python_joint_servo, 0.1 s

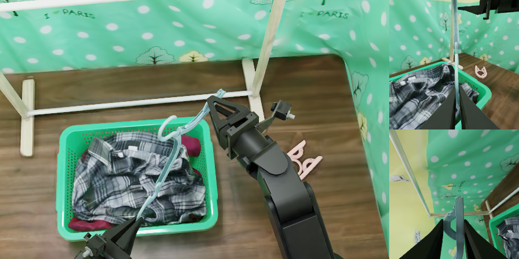R joints -8 -3 14 -110 -85 -34 17, 476 -30 343, 87 49 -10, -7 -8 -99, 27. L joints -18 -17 3 100 15 -46 4, 308 142 216, 69 -72 -4, -72 -69 7, 5. Camera 89 59 1156, 39 -5 -92, -14 -99 0
right.servo_j([-0.144, -0.048, 0.250, -1.926, -1.491, -0.595, 0.298])
right.gripper.move(0.027)
left.servo_j([-0.312, -0.290, 0.057, 1.738, 0.259, -0.810, 0.077])
left.gripper.move(0.005)

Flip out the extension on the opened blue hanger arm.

right.servo_j([-0.143, -0.050, 0.250, -1.925, -1.495, -0.582, 0.298])
right.gripper.move(0.000)
left.servo_j([-0.249, -0.243, 0.003, 1.636, 0.181, -0.791, 0.111])
left.gripper.move(0.002)
